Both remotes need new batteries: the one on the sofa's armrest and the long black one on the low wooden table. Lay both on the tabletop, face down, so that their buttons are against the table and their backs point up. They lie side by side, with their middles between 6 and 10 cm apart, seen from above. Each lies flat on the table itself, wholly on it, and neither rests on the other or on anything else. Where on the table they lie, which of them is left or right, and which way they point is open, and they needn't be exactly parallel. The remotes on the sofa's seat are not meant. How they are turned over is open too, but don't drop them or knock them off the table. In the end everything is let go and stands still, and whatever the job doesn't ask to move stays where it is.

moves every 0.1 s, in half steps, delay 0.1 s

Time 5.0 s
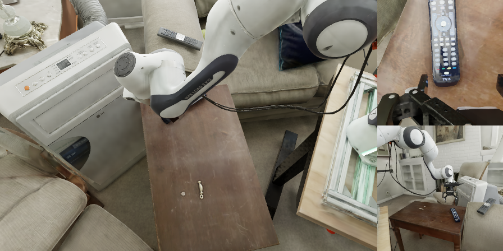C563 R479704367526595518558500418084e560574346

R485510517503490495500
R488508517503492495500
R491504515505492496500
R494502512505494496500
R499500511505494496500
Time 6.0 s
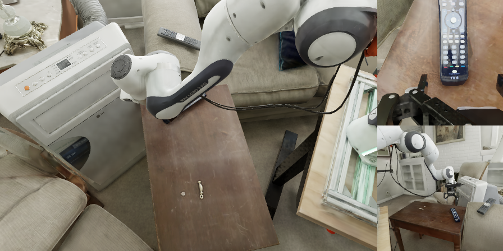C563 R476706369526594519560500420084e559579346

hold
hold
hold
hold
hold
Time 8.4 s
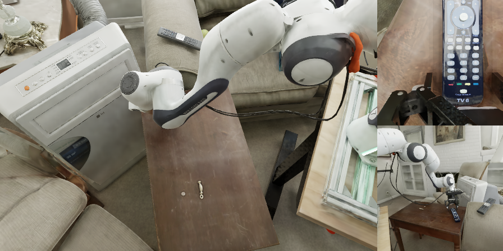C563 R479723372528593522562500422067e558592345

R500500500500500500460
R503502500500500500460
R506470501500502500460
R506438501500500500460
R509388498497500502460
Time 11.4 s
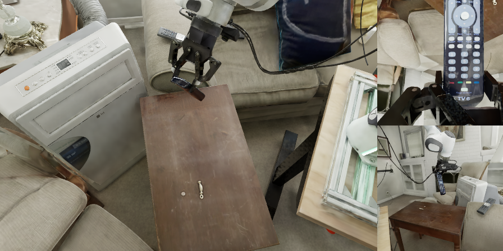C563 R492637345462573443583499444050e608521351

R535538434451484531490
R529550436448484531490
R524556437445484531490
R514538450456488525490
R506538457457492524490
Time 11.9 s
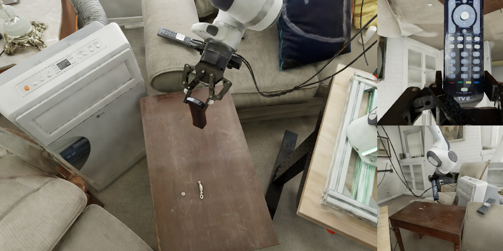C563 R501649336460550423589498454050e605530365

R499536460457492524490
R497532464459492525490
R498542466457492524490
R499552467457492524490
R501554469461490521490
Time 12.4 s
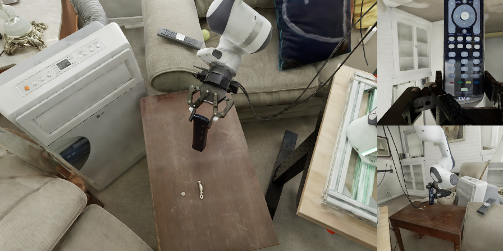C563 R504661329460528413591498458050e600547381

R499540473467490519490e491624569
R496532475472492517490e498614558
R492518481474492516490
R493504488477494516490
R494496492478496515490
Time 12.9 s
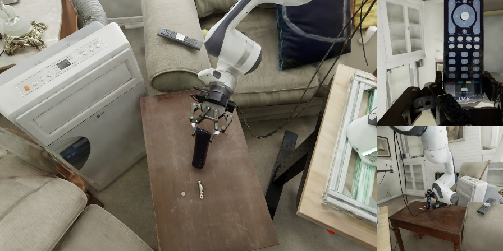C563 R506675324463513408593497462050e597567392

R496492495482496512490e518562529
R499488496483496511490e522556528
R499482498483496511490
R496478498483498511490
R496480498485496510490
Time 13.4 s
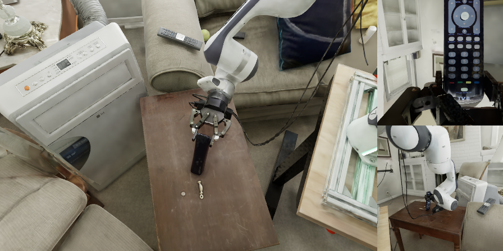C563 R506680323464506407593498464050e597577395

R496484495486496508490e525546521
R498482494489496506490e524538517
R496482495491498505490
R494480499494500502490
R493480501
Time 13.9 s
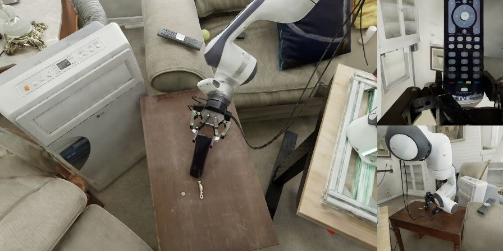C563 R507681322465500406594500465050e599584398

R493478501
R494478499
R494478499
R496480501
R498486501
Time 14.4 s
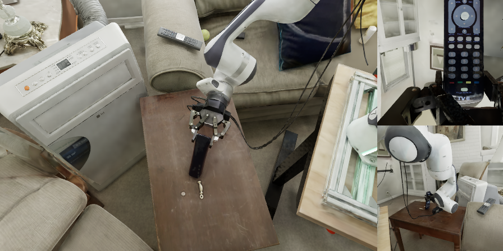C563 R506679322465500406594500465050e600585398

R503492500
R504496499
R505498496
R505498496
R505496496
R503496498
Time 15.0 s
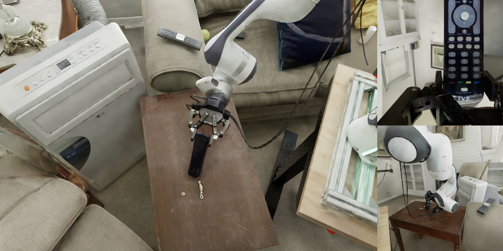C563 R505679323465499406594500465050e601585398

R504496499
R503496500
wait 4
R507510518494500502490
R513520536491500505490
R522538559500500500490
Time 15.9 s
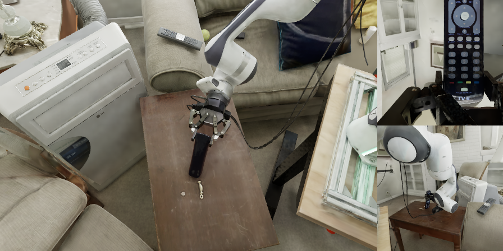C563 R506678323465498406594500465050e602585399

R521556578509500495490e525528516
R519558575513500494490e526524513
R516560574524500491490
R516570574531502488490
R511572563533502487490
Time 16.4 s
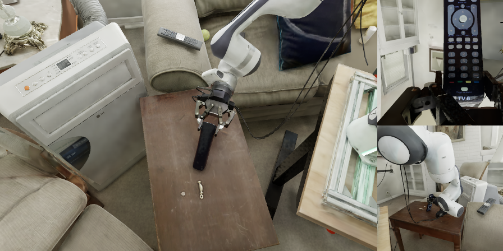C563 R511684335466503406594500466050e606586401

R513582564542500482490
R517592566549498481490
R514586556545498482490e483468488
R518592552549498481490e478468485
R519598549551498480490
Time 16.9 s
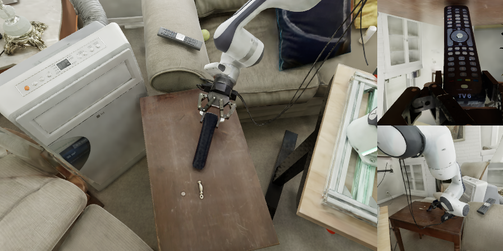C563 R514694346465523409593500464050e607582401

R517582538542498482490
R519582536542496482490
R517584535543496481490
R517588535546496481490
R516584530543496481490
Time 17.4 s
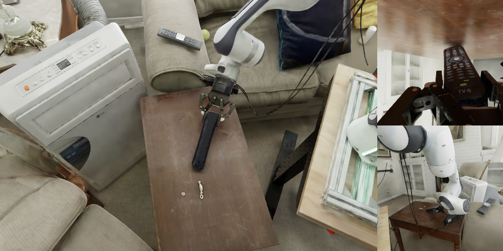C563 R516706353467545417593501464049e605579399

R514578527534496485490e461496480
R513572526527496489490e469510486
R510564523519498492490
R508560519513500494490
R504552515511500494490
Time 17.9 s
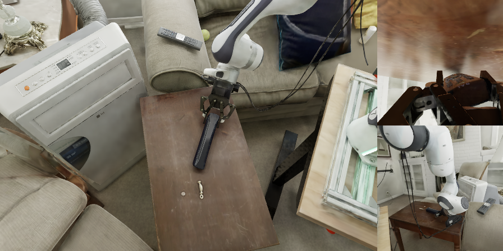C563 R518715356472558423594500465048e600579397

R500544513509500495490
R494536512508500497490
R493532511509500498490
R492532512509500498517
R493532511509500498517
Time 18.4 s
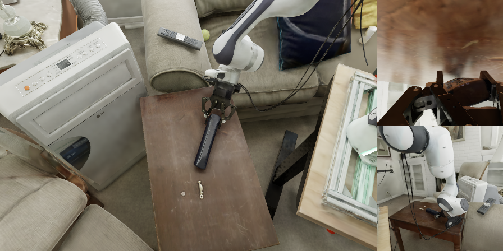C563 R520718357472558424594500465047e600580398

R492528509508500497517
R494520505504500499512
R494478502
R497438502
R499388506499502498516
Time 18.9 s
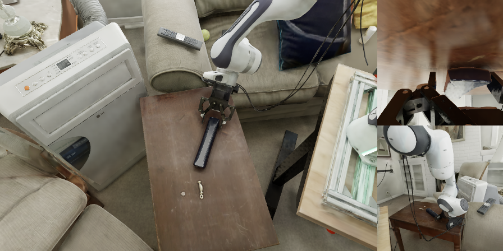C563 R518721358473562426594500465065e598580396

R503344508499504498515
R514360502499502498513
R527346502498506497500
R532338502498508497500
R530324509498516497500
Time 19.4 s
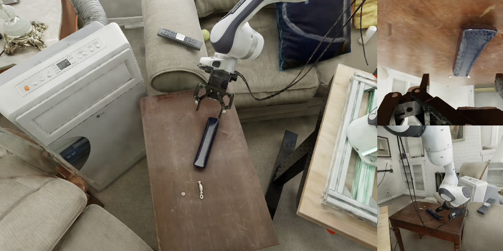C563 R514706361471564428593502464080e601569395

R532358505498512497500e565378466
R537356511499514496500
R534356524499522493500
R528344539502530493500
R527342560505540491500
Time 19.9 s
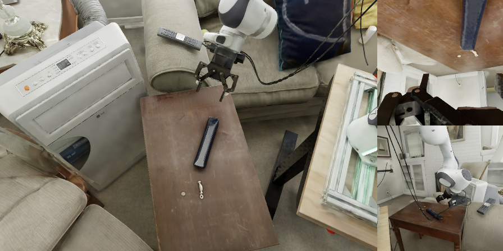C563 R513680367464565433589502454080e610549389

R529348572507546489500
R531372578509550485500
R531398580510552484500
R526432581509552483500
R522456582510554484500
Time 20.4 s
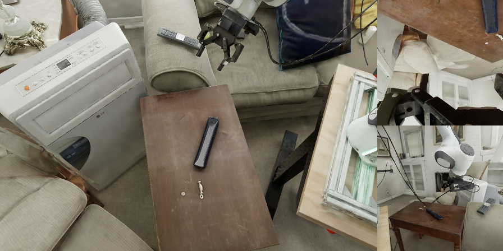C563 R511657385450570449572501431080e618532376

R521476555506540488500
R522494557506540488500
R519508566504544486500
R520510553504536489500
R515518557503538488500
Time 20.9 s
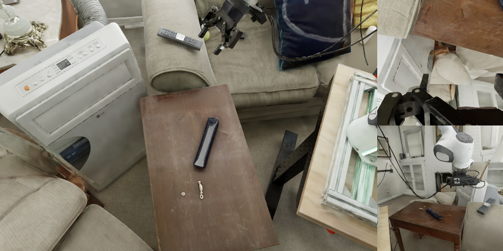C563 R511654399445576467552501415080e619528371

R508526565503542488500
R504524556503538490500
R499532562501538492500
R496538569500542490500
R495538565498538491500
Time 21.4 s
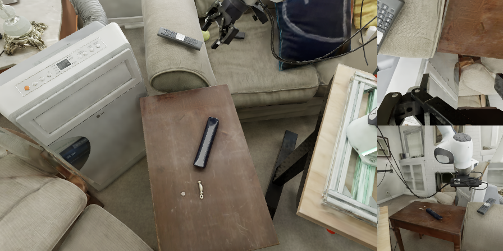C563 R512658409445581481534501406080e616529372

R494544569498538491500
R493548575498540491500
R495544568498536491500
R495544568500536490500
R495540565498534491500
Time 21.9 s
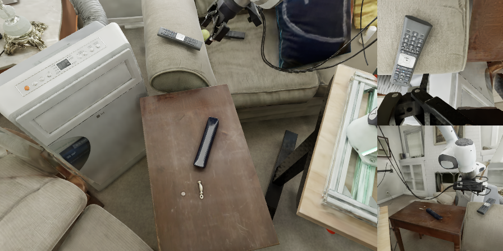C563 R510665423447585496509500400080e609534375

R497536561498532491500
R499528550498526491500
R502524544497522492500
R503518539498520494500
R505516535498518494500
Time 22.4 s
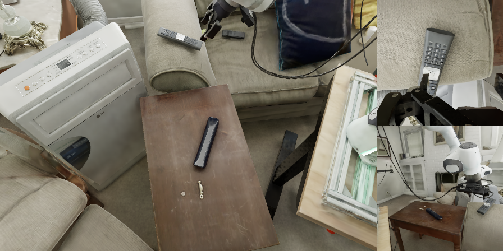C563 R508670433451587504492500400080e602539376

R507514528499516496500
R507514525499514496500
R507514522498514497500
R510514523498514497500
R510514523498512497500
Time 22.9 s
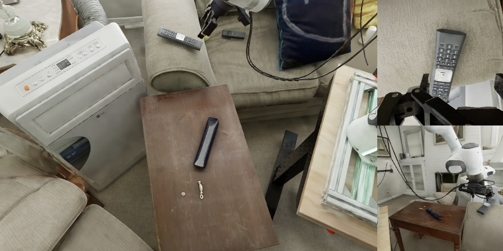C563 R507671437454588508484500401080e599541375

R511514517499510496500
R510512510498506497500
R511510504
R512510503
R512508503
